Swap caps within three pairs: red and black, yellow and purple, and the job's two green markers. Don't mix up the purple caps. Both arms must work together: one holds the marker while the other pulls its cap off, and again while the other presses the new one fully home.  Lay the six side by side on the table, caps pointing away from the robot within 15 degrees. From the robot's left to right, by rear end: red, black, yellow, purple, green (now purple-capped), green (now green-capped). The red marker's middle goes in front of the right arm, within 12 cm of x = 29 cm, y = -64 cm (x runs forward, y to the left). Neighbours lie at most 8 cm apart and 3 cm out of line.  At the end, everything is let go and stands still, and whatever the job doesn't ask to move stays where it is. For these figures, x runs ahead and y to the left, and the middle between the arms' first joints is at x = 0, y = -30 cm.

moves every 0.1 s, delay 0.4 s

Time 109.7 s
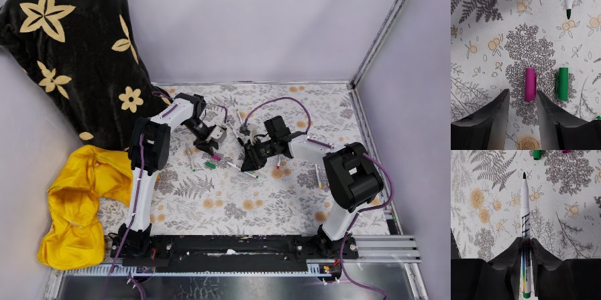C559 R511724363421561502540550577009 L488730384562570465452498412029

L495525499508502498500
L501514513510501497500
L502509513509501497500
L501506509506501498500
L500504506504501498500
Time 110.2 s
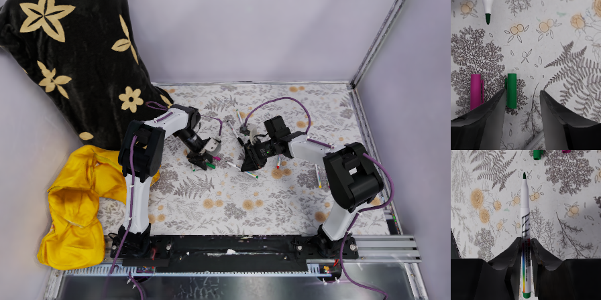C559 R511724363420561502540550577009 L482734370560569460452491413035

L499502504503501499500
L499502503
L499501503
L499502502
L499501502
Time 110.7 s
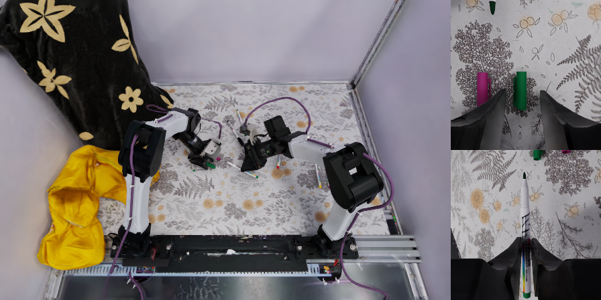C559 R511724363420561502540550577009 L482737372561570464451498413035

L498501501
L499501500
hold
hold
hold
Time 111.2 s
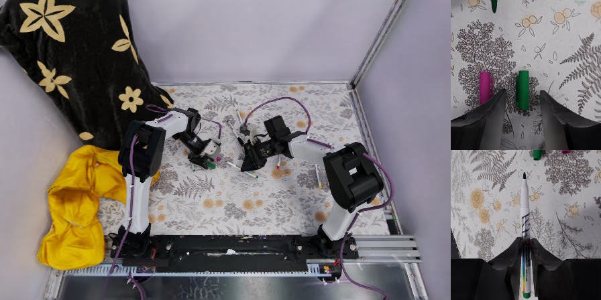C559 R511724363420561502540550577009 L482737373562570465451500413035

hold
L500500500500500500465
L500500500500500500465
L500500500500500500478
L500500500500500500487
L500500500500500500487
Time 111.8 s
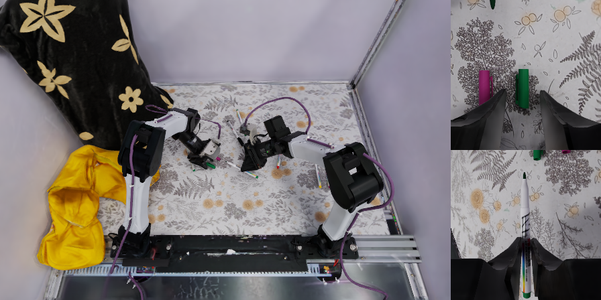C559 R511724363420561502540550577009 L482738373562570465450500413029

L500500500500500500487
R494500503500499498492 L500485500
R489500506499499497492 L500470500
R484501509498499496492 L500455500
R483504505496498495492 L501442502
R488506497495498495492 L500448505507499496490
R495507493495499496492 L498461505511498494490
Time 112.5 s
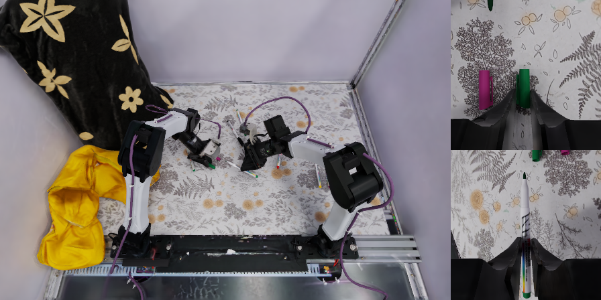C559 R510723364420561503540549577009 L482737373561570464450499413013

R501506491496500497492 L495476508520495489490
R501505491497500498492 L494487512529494485490
R501504492497500498492 L499488519537493480490
R501504492497499498492 L508482529543494477490
R501504492497499498492 L521478528535498480490
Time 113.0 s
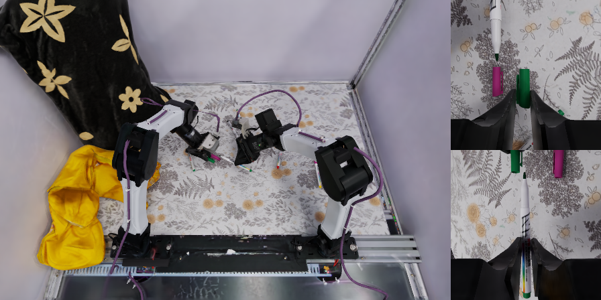C559 R505723369422562502540548578009 L481726373563571468451504413013

R501503493 L529477523525503484490
R501503495 L528477520516504488490
R501502498 L521482511509503491490
R501502499 L515485505504502493490
L510488502502501494490
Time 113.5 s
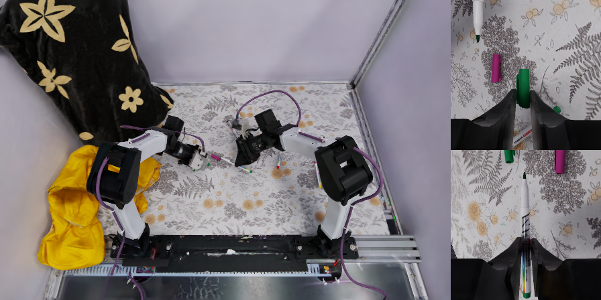C559 R506723368423564501541549577009 L477728372573568495459538417013

L509489501501501495490
L509489501501501495490
L508490500501501496490
L507491500501501497490
L504493501
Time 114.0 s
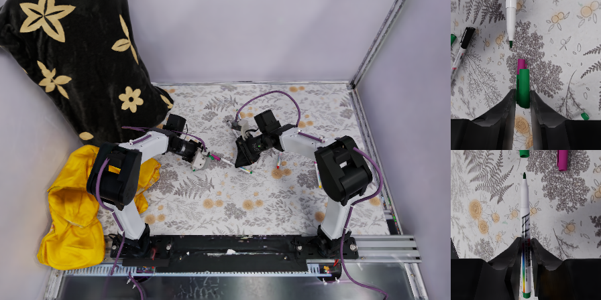C559 R506724367423564500541550576009 L481725376577564500460548422013

L502494501
L500496502
L500497502
L500499502
hold
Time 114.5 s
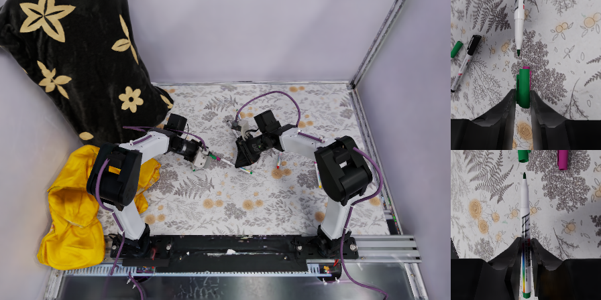C559 R506724367423564500541550576009 L483724375579561499461549422013

hold
hold
hold
hold
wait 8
L504501499500503501490
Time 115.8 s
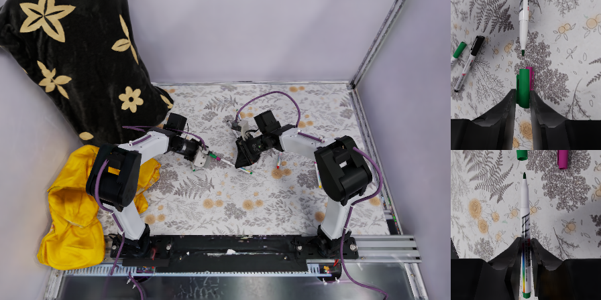C559 R506724367423564500541550576009 L483723376579561500461550422013

L509501498501506501490
L508502498500506501490
L505507495498504501490
L499512493496502502490
L498513493495501502490
L498512493496501502490
L498512494496501501490
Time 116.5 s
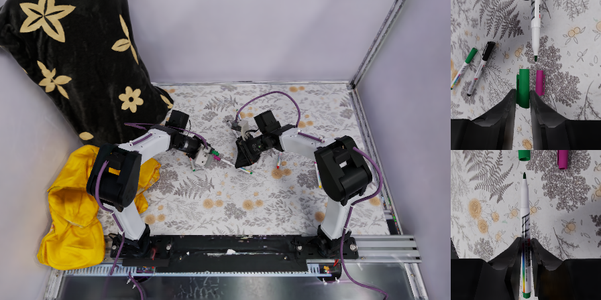C559 R506724367423564500541550576009 L486720377580560499459553426013

L499511494496501501490
L499508495
L499504496
L500501498
hold
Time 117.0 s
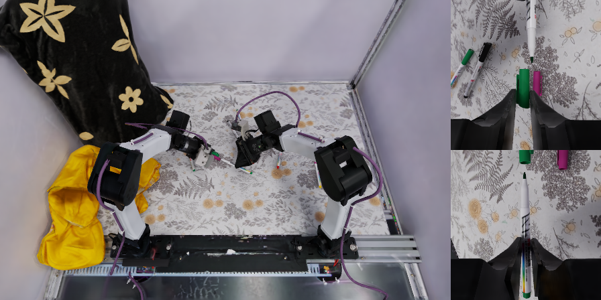C559 R506724367423564500541550576009 L486721377579561498458552426013

hold
hold
L509500493500503500490
L517500486500506500490
L516500487500505500490
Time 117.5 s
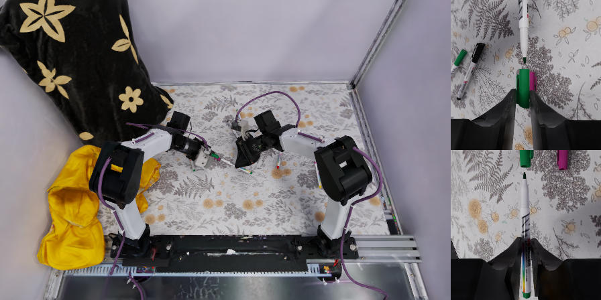C559 R506724367423564500541550576009 L486723376579562496457550425013

L510500492500503500490
L502500498
R499499501
R499499501
R499499501
R500499501
hold
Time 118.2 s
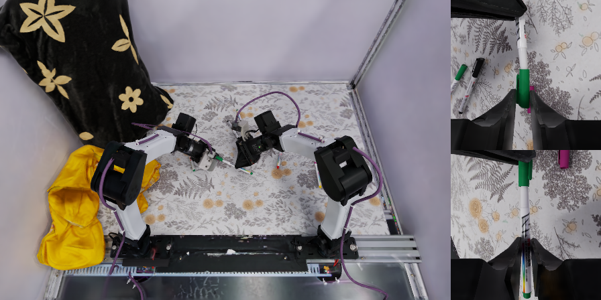C559 R506724366423564499541550576009 L490723373578562492453550427013

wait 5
L503500498498497497490
L507499497497493494490
L509499496497494494490
R498498501 L511497494498496495490
R497497501 L512495494498498497490
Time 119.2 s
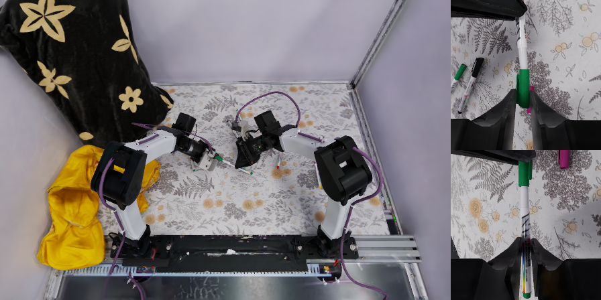C559 R506724366423564499541550576009 L490723373578562492454550427013

R498497501 L511495494
R494493505503499503492 L511493492499501498490
R490489508505499505492 L513492489500503497490
R485485513508498507492 L515490486500505495490
R481480517511497509492 L518489482499507493490
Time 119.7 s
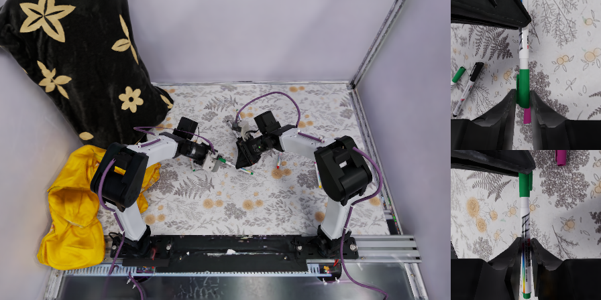C559 R506725366424565500543549576009 L493724371581558495460549423013

R474472523515497512492 L523486476498510492490
R468465529519496514492 L528483470496513490490
R466461531521496515492 L528482467495514489490
R462457534523495517492 L531481464495515488490
R463457534523495517492 L531481464495515488490
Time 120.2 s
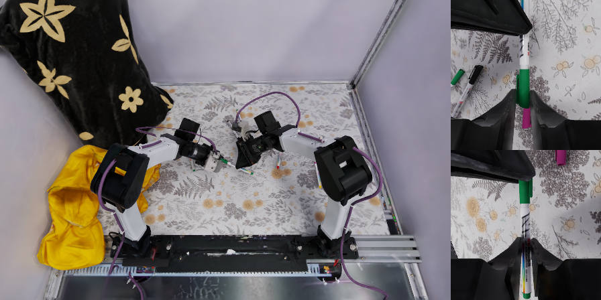C559 R506725366424565500543549576009 L495724371582557495461549422013

R463457534523495517492 L531481464495515488490
R474470524515497512492 L520485477497510492490
R486484514508498507492 L509490489500505495490
R493490507504499504492 L503493496501503498490
R499497500500500502492 L497495502502500500490
R499497500 L498495501
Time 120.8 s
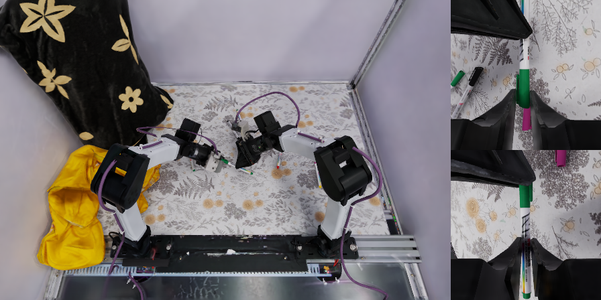C559 R506725367424565500542549576009 L495724370582557495461549422013

R498497501 L498495501
R498497501 L498495501
R498497501 L498495501
R498497500 L498495501
R498497500 L498495501
R498497500 L499495500
R499497500 L499495500
R499497500 L500496500
L501497500
L501498500
L502498501
L501498501
L501498501
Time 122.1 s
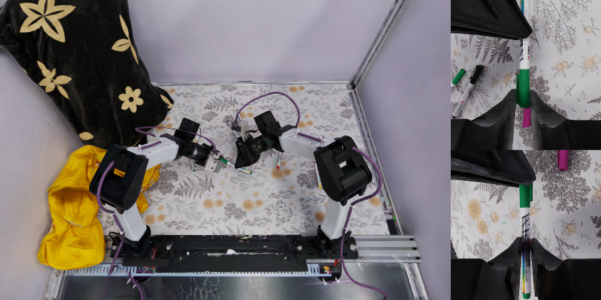C559 R505724367423564500541550577009 L494723370581558495461549422013

L501498501
L502498501
L501498501
L501499501
L501498501
L501498501500500499521
L501498501500500499521
L501499501500500499520
R502501498
R503502496 L500500502
R503502496 L500500503
R502502496 L499500503
R508503493 L495498503
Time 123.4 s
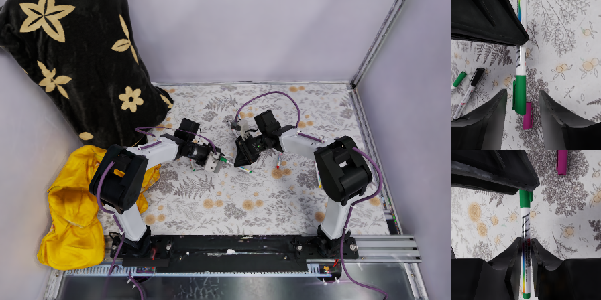C559 R505724368422563501540549577009 L495723370582557494461549422033

R513503491 L491495504
R521502487 L487493504
R526502485 L484492503
R545503488501505496492 L484496508495500504500
R561505491503511494492 L487500511489501507500
R576506495505517490492 L489514522476501516500
R583508501507522487492 L488535526461501525500
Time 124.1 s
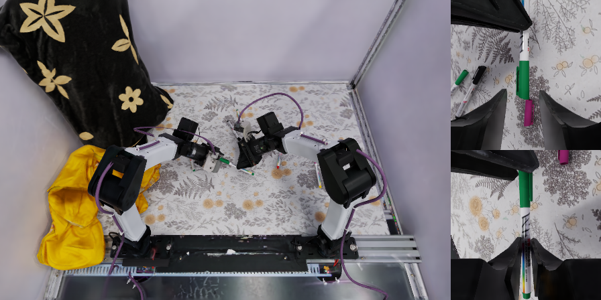C559 R508724365423564501542550576009 L493722370582557495461550423034

R585510504508523485492 L484546518457500527500
R587513503507524484492 L478548502458500527500
R588515502506525483492 L473534480468500521500
R589515501505525483492 L477518476478500515500
R588515501505525483492 L481511477486500511500
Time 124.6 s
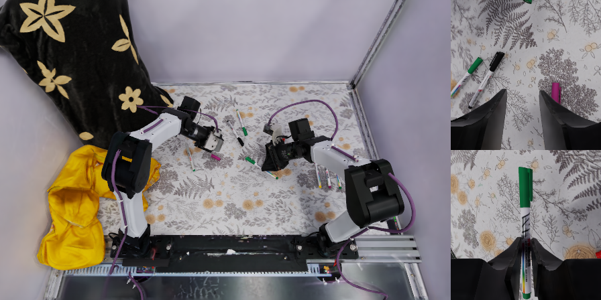C559 R534722363429568521560543567009 L494719386577563487456537418034

R589515501504524483492 L485510484490500508500
R588515500504524483492 L488509491493500506500
R588513501504524483492 L489509493495500505500
R588511503505523483492 L491509495496500505500
R589509505506523483492 L493510496496500504500
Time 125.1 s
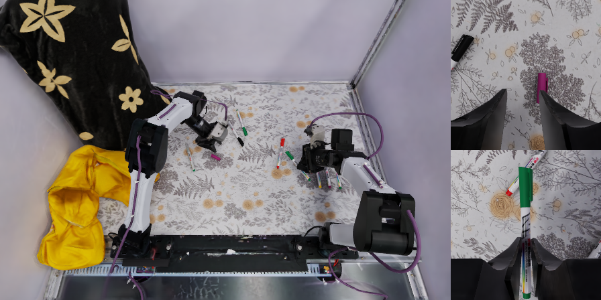C559 R568723365454573550587526542009 L491727386566569470453507412034

R576515506506518485492 L496509497497500502500
R562523505504514487492 L498505499
R537530505501507491492
R521531505501503493492
R512526506501500494492 L501498500
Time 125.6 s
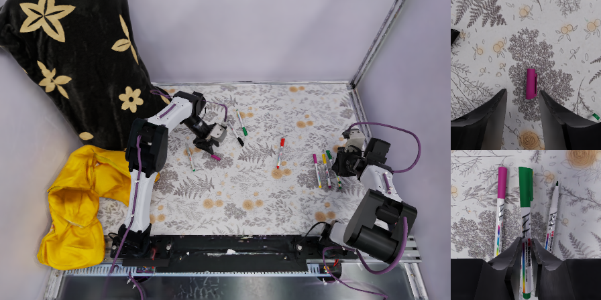C559 R601725365487574566599509509009 L488728384563570466452501412034

R510523505501500495492 L502498500
R509515505501500495492 L502498500
R509510504501500496492 L501498500
R507507502500500496492 L501499500
R506507501499500497492 L501499500
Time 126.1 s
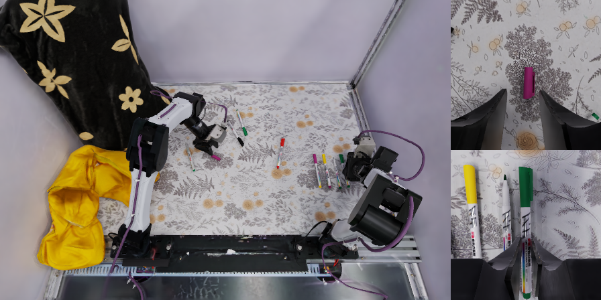C559 R612734365497574567600504500009 L487729384562570466452499412034

R504508500498500497492 L501499500
R505508499498500497492
R504508499
R503506499
R501503500
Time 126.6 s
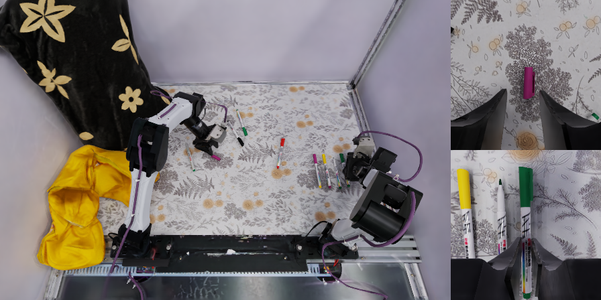C559 R613735366499572569600502500009 L487729384562570466452499412034

hold
hold
hold
hold
hold
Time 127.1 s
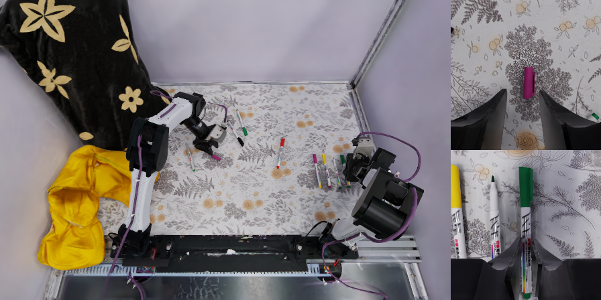C559 R614737366501573568600499500009 L487729384562570466452499412034

R499500500500500501520
R499500500500500501520
R499500500500500501518
hold
L501498500
L501498500
L501498500
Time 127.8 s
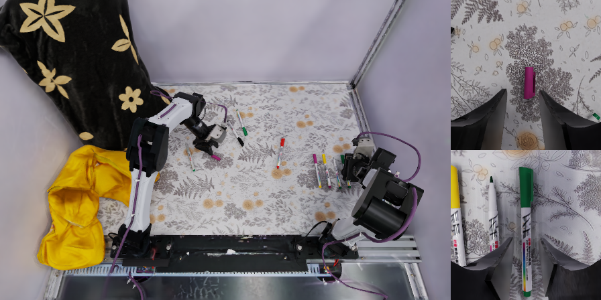C559 R614737366501573568600499499028 L487729384562570466452500412034

R499485500 L500507498500501500500
R499471500 L499516496500502500500
R499456500 L498521495500503500500
R502444504 L499522497501503500500
R491463500502499500500 L500519500
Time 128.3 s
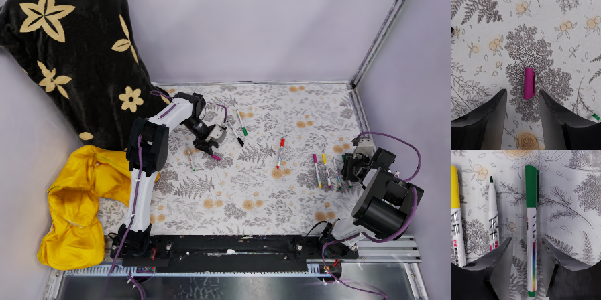C559 R614737366501574568600499499028 L487730384562570466452500412034

R479489494501499502500 L500518501
R469523490499499503500 L500515501
R468542490500500504500 L500513500
R482537496 L499513498
R498524505504503499500 L499512497498501502500
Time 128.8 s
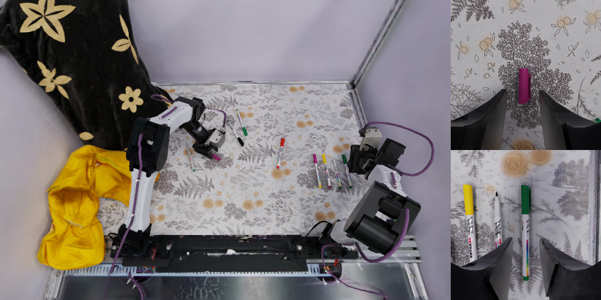C559 R615723368502571570600497500028 L487734382562570465450501413034

R508508512506504497500 L499512498498501502500
R509502513506503496500 L499511498498501502500
R506499509505503497500 L498511498498500502500
R504499506503502498500 L498510499
R503499504502502499500 L498506500
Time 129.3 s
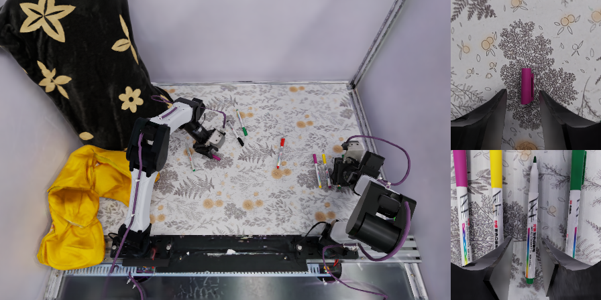C559 R604738362496574567600503503028 L487735383563570466450502413034

R502499503 L498503500
R502499502
R502499501
hold
hold
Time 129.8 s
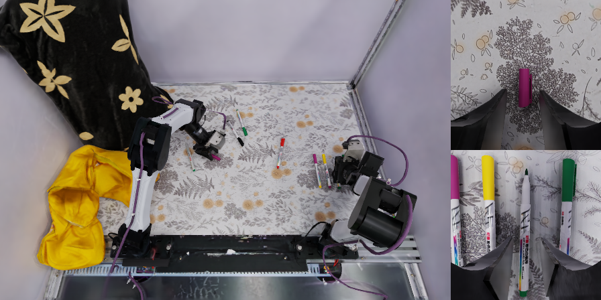C559 R605738364498572570600500502028 L487737382562570464450500413034

hold
hold
hold
hold
R499500500500500500472 L500499500499500500466
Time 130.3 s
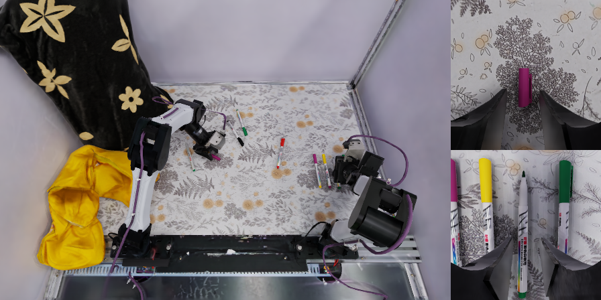C559 R606738365500571570600500501028 L487737382562570465450500413034

R499500500500500500472 L500499500500500500466
R500499500500500500483 L501499500500500500479
R500499500500500500492 L501499499499500500487
R500499500500500500492 L500499500500500500487
R500499500500500500492 L500499500500500500487
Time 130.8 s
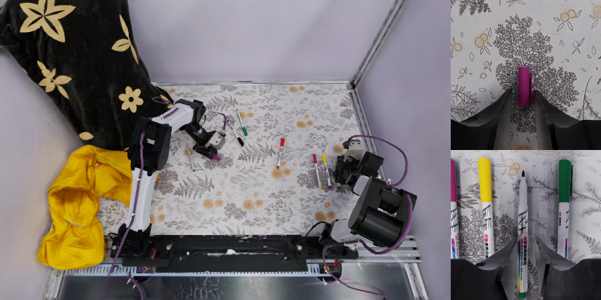C559 R606738365500571570600500501014 L487738383561571465450500414018

R500484500
R500468500
R501453501
R502444504
R490464500498497502492
R476487494494494505492
R452503491490487509492
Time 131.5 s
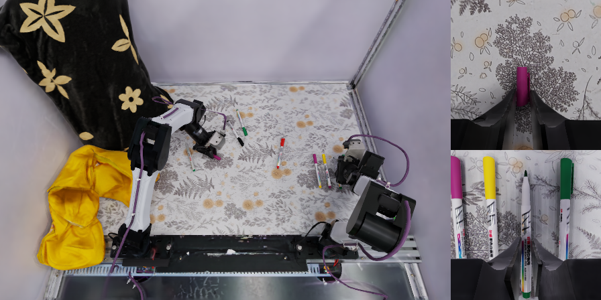C559 R605734364500571570600500501010 L487738383561571465450500414013

R437504494490482511492
R425499497491478512492
R419494500493476513492
R417492502494476514492
R416493502493476515492
